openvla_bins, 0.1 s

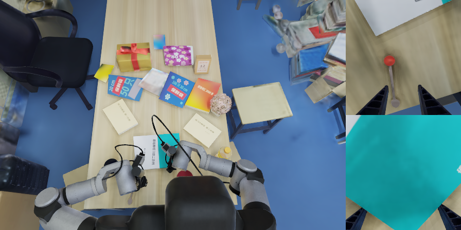R 21 257 1256, -14 26 96, 69 -66 28, 90. L -172 324 1127, 6 28 96, 95 28 -14, 39. Camera 1275, -1 -40 -92

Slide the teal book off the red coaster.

127 127 128 128 128 128 217 128 128 128 128 128 128 99
